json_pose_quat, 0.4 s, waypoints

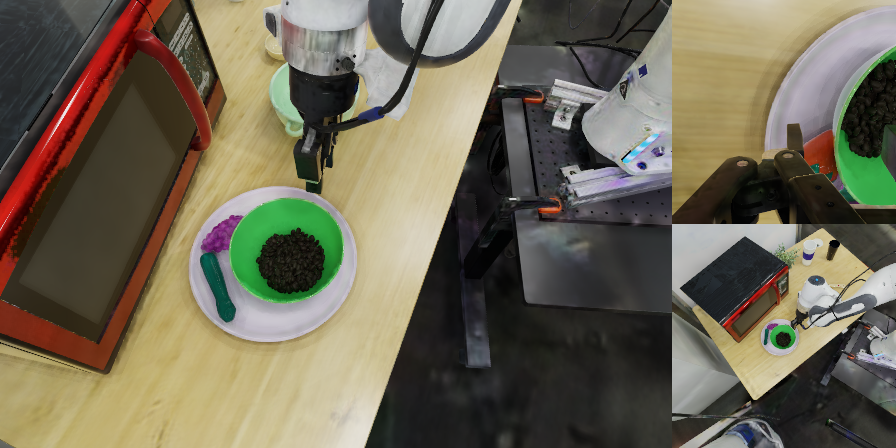R 512 212 124, 2 25 -97, 19 95 25, 50. Camera 464 547 637, 4 -45 -89, -100 -8 0
{"arm": {"position": [0.512, 0.212, 0.124], "rotation": [0.002, -0.094, -0.987, -0.127], "gripper": 0.050}}

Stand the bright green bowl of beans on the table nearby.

{"arm": {"position": [0.532, 0.223, 0.119], "rotation": [-0.012, -0.105, -0.986, -0.130]}}
